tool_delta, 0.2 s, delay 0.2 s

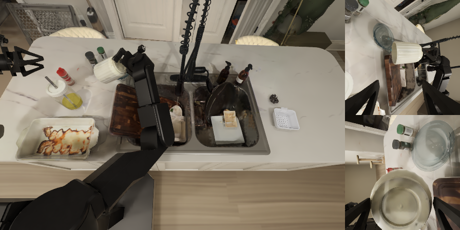R -226 553 533, -76 50 41, 53 85 -6, 92. L -512 462 446, 72 48 51, 60 -79 -12, 63. Base. Camera 792, 4 90 44, 100 -4 0

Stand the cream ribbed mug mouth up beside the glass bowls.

R474484503531499515459 L509527524482492486492 B500500500
